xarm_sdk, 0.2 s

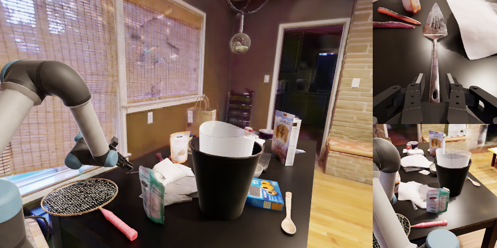R 552 355 42, 68 -34 -64, -45 -89 0, 32. Camera 8 -598 523, 70 68 -22, 71 -71 3
arm.set_servo_cartesian([552.1, 354.9, 41.9, 180.0, -50.0, -26.7])
arm.set_gripper_position(323)

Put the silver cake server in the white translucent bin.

arm.set_servo_cartesian([563.2, 350.3, 23.7, 180.3, -50.1, -27.0])
